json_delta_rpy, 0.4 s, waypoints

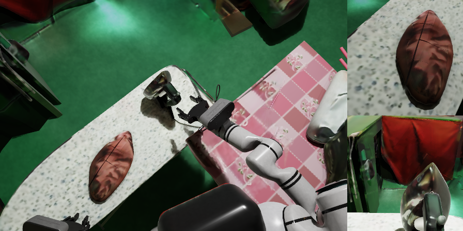R 403 -150 166, 80 28 -53, 33 -94 0, 57. L 214 296 117, 39 -31 -87, -62 -78 0, 26. Camera 119 26 1038, 29 -13 -95, -41 -91 0

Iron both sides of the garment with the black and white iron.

{"right": {"position": {"x": 48.5, "y": 19.6, "z": -31.8}, "rotation": {"roll": 0.5, "pitch": 0.0, "yaw": -1.6}, "grip": 0.90}, "left": {"position": {"x": 0.1, "y": -0.1, "z": 0.0}}}
